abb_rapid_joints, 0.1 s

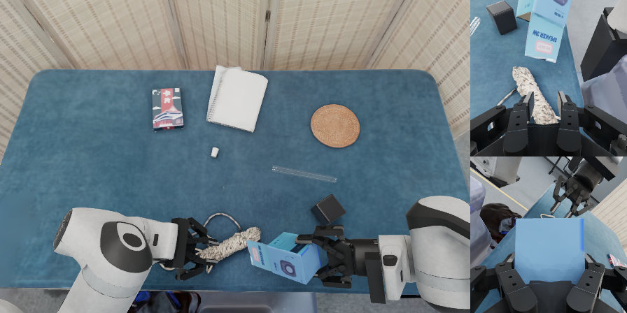R joints 30 -8 -52 -164 59 111 120, 286 -149 154, 1 91 -41, 80 24 55, 69. L joints -33 -13 18 -168 -75 140 98, 287 61 119, -2 -69 -73, -100 2 1, 31. Camera 230 -7 857, 38 3 -92, 5 -100 -1
T_ROB_R: MoveAbsJ [30.4,-7.6,-52.2,-164.2,59.3,110.7,120.2], vmax, fine, tool0;
T_ROB_R: g_MoveTo 69.0;
T_ROB_L: MoveAbsJ [-33.0,-12.9,18.2,-168.0,-74.6,140.2,97.7], vmax, fine, tool0;
T_ROB_L: g_MoveTo 31.3;

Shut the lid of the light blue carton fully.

T_ROB_R: MoveAbsJ [31.5,-5.3,-52.8,-165.3,62.8,109.8,104.4], vmax, fine, tool0;
T_ROB_L: MoveAbsJ [-33.4,-9.0,19.3,-167.2,-79.0,138.9,103.5], vmax, fine, tool0;
T_ROB_L: g_MoveTo 22.4;
